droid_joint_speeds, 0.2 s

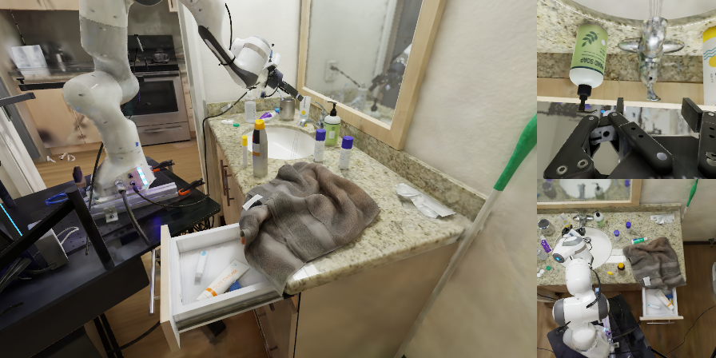R joints -54 19 35 -117 -111 160 106, 238 673 182, 47 65 -60, -84 53 -8, 69. Camera 936 -251 461, -59 62 -52, 72 69 0

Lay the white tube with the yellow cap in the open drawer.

[0.02, 0.24, -0.02, 0.26, 0.67, 0.55, -1.14, 0.21]
